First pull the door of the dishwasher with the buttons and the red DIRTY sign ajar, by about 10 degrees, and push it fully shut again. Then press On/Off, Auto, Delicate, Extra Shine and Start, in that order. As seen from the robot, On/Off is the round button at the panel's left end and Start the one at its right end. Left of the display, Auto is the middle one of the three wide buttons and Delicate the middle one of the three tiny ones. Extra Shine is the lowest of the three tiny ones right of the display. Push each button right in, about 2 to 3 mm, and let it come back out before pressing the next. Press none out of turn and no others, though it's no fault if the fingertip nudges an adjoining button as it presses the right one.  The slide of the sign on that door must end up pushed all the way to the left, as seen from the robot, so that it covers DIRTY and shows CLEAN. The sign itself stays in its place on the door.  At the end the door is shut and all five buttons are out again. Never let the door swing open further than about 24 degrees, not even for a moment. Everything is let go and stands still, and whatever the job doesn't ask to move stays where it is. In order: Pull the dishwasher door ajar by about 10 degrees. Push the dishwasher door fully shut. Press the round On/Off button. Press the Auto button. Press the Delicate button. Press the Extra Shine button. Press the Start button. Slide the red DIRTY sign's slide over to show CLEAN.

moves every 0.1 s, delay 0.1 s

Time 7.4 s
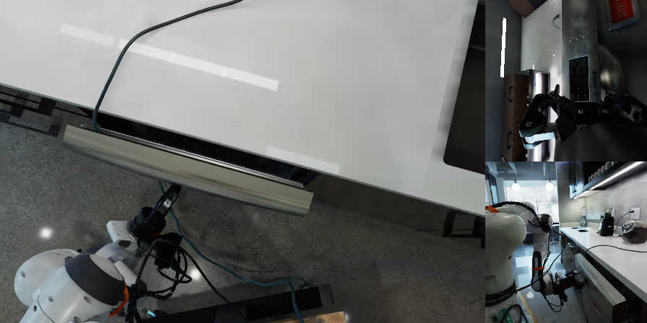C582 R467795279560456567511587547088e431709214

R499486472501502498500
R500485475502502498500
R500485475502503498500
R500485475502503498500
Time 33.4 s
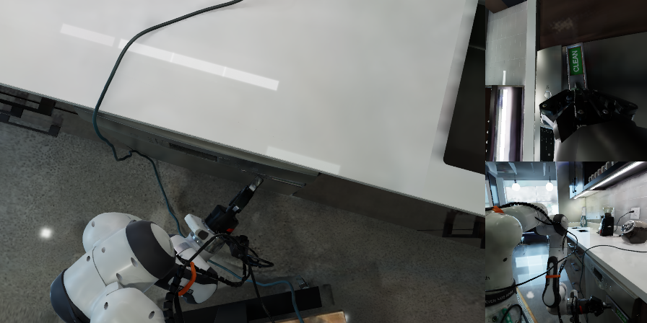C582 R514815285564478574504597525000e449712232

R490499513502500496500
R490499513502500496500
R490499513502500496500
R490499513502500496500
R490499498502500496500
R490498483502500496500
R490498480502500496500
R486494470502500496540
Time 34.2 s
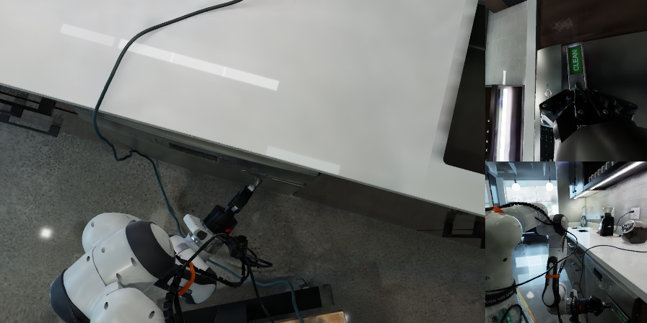C582 R513815284564478574504597525000e449712231

R483490466502500496540
R483489470502500496540
R482482473502500497540
R482474475502500497540
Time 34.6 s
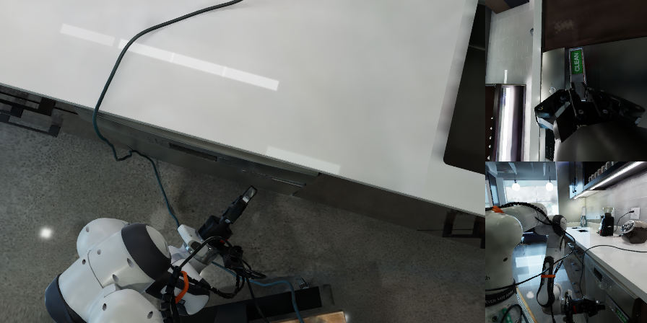C582 R510815277564478574505597524026e447711230

R486467480502500497540
R489463483502500498540
R493470488502500498539
R496478490502501498530
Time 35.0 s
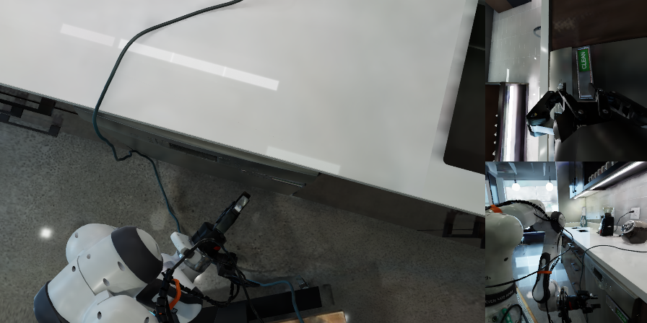C582 R506808274563478574505597524062e445706228

R497486491502501498521
R497491492502501497512
R497494492502500497500
R497495492502500497500
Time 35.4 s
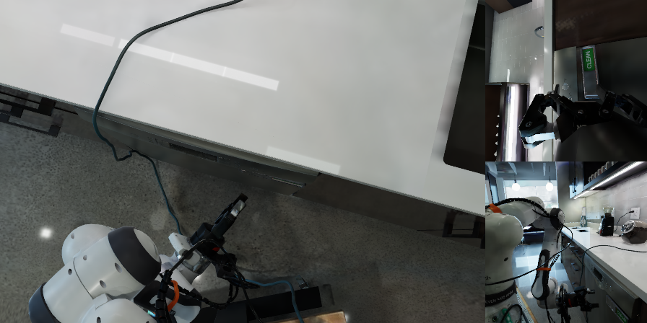C582 R506805273563478574505597525088e445702228

R497496493502500498500
R497498496
R498499498
hold
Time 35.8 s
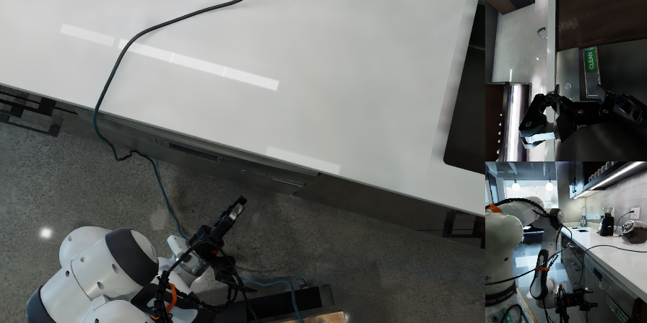C582 R505804271563476573507596526088e444702227

R501502500
R502502500
R501502500
R501502501
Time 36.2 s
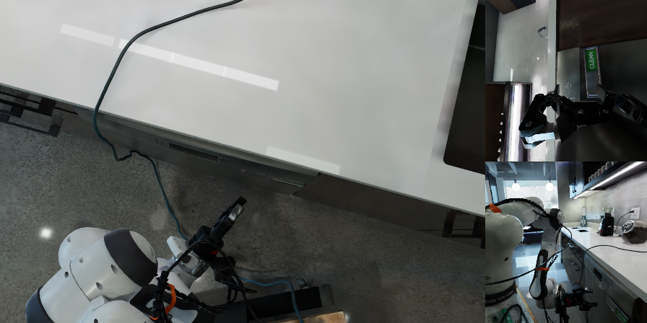C582 R505803271563475574507596526088e444703227

R500502502
R500501502
R500501502
R500501502
R500501502
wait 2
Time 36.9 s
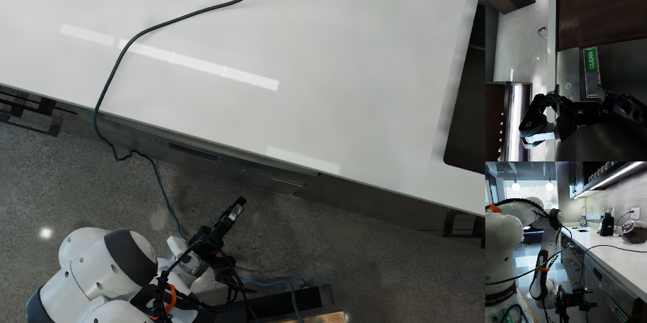C582 R505804271563475574507596527088e444703227

hold
hold
hold
hold
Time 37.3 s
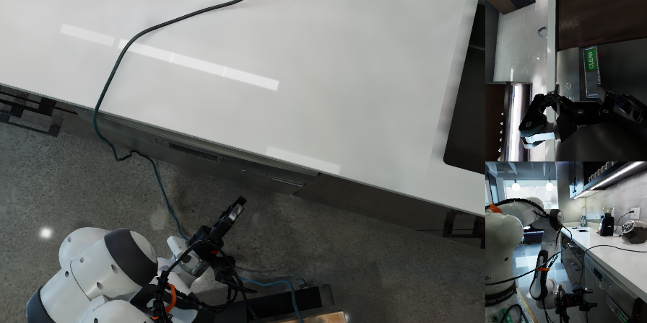C582 R505804271563475574507596527088e444703227

hold
hold
hold
hold
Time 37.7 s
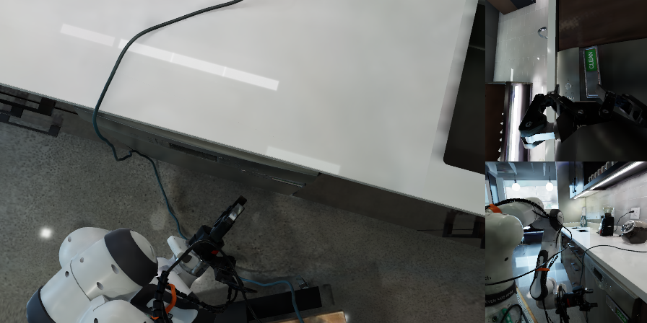C582 R505804271563475573507596527088e444703227

hold
hold
hold
hold
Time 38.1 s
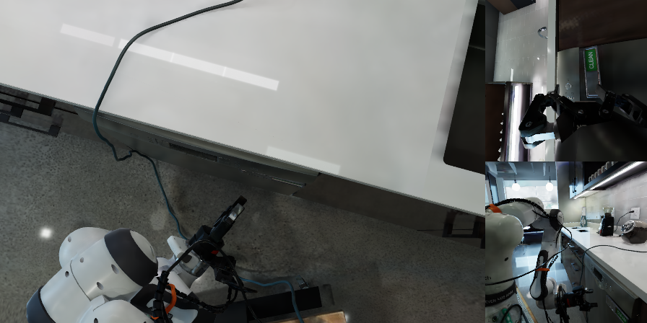C582 R505804271563475573507596527088e444703227

done
